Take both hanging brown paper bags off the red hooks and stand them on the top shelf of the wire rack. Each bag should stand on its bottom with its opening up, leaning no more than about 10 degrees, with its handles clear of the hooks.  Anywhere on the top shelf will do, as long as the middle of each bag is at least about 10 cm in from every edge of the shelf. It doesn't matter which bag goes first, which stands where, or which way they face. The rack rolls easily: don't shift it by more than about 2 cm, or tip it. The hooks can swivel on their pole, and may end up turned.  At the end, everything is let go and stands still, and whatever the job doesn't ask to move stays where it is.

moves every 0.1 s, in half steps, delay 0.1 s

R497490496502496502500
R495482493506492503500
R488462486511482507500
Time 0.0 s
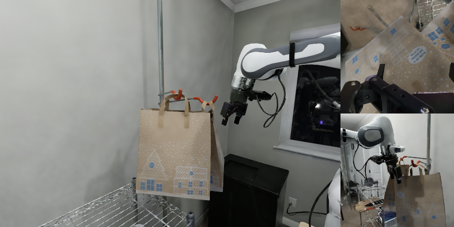C509 R571548436482597514417493445088e646493323

R482444480517474512500
R475424473522466517500
R472410466524460519500
R466404466524456521500
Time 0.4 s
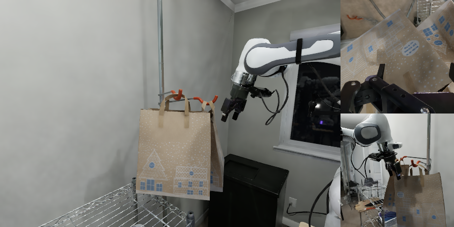C509 R568542434477595519424495436088e649495321

R460400469523454523500
R449400475523454525500
R440400480521454527500
R431400489521454527500
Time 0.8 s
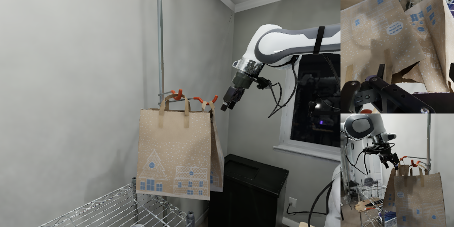C509 R562528430463590524439496421088e656498319

R426400497519452527500
R418402508517452528500
R413402517515452528500
R414410528513456526500
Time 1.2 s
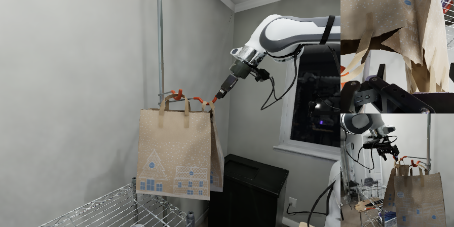C509 R551515428446581522459498409088e660498324

R415416532513460524500
R430430530510468519500
R442442527508474515500
R461458519507484509500
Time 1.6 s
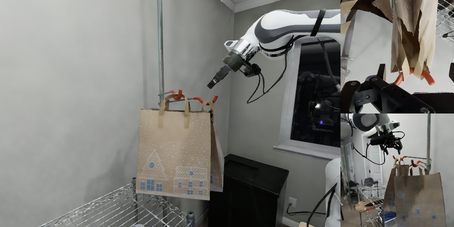C509 R541504430434573515476499403088e659496333

R476470515505490507500
R487478510503494504500
R491484507504494502500
R493486505502494502500
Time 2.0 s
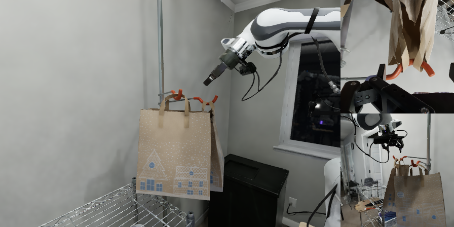C509 R538502432432572514480500402088e657494336

R493486505
R495490505
R498494504
hold
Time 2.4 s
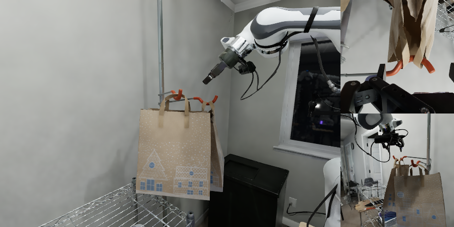C509 R537500432431571513481501402088e657494337

hold
R502502496
R502502496
R502500496
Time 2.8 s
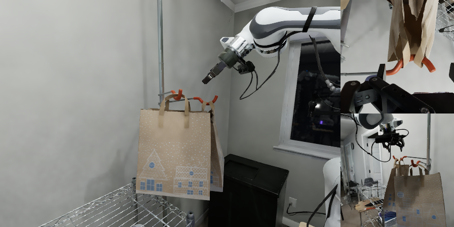C509 R537500433431571513482500402088e656494337

hold
hold
hold
hold
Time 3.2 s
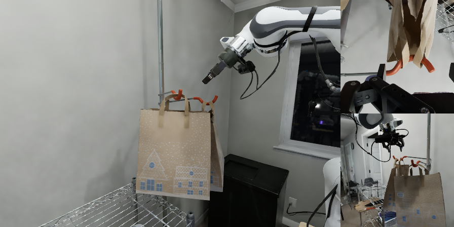C509 R537500432431571513482500402088e656494338

R492514499
R484528500
R466552500
R452574500
R453568502
R451572502
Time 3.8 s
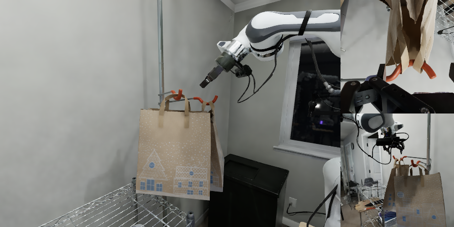C509 R533505432431572511483499401088e655493338

R456564500
R460556499503500504500
R464550498
R468544500
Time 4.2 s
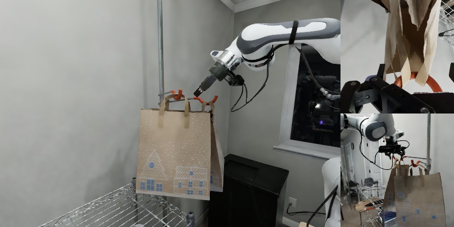C509 R527514433431572510483498401088e653492340

R472538500
R478530501
R480526501
R482522502
